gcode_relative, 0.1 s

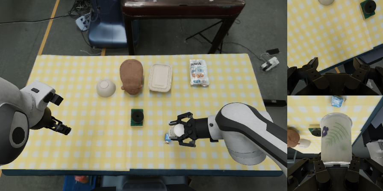R 348 -162 198, 6 80 -60, -100 6 -1, 50. L 365 269 310, 1 0 -100, -46 -89 -1, 85. Camera 234 -42 864, 39 0 -92, -3 -100 -1

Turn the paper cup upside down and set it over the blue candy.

T1 G91 G1 X0.6 Y4.6 Z-13.9 A0.1 B0.3 C0.0 S49.6
T2 G91 G1 X0.0 Y0.0 Z0.0 A0.0 B0.0 C0.0 S84.9
